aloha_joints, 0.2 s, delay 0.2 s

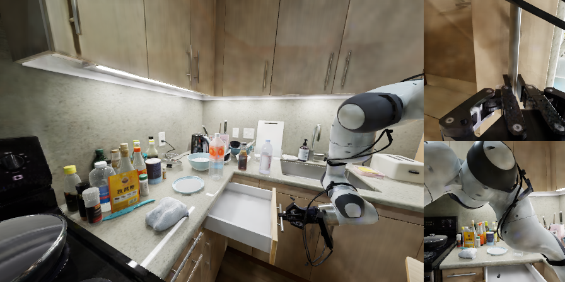R joints -24 52 -20 -122 113 102 -75, 501 -230 -83, 81 41 -41, 37 18 91, 13. Camera 268 438 434, 76 -62 -21, -63 -77 3
[-0.425, 0.908, -0.345, -2.132, 1.974, 1.785, -1.303, 0.15]

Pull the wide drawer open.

[-0.434, 0.895, -0.349, -2.153, 1.963, 1.798, -1.321, 0.00]
